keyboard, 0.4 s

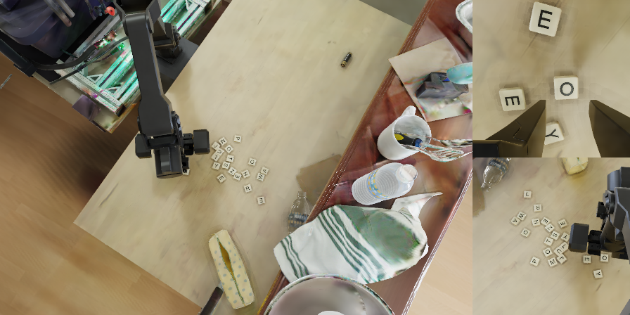R -158 862 239, -1 100 2, -100 -1 -7, 27. Camera 905, 0 97 25, 100 -1 0

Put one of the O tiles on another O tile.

> f10 k1 q2
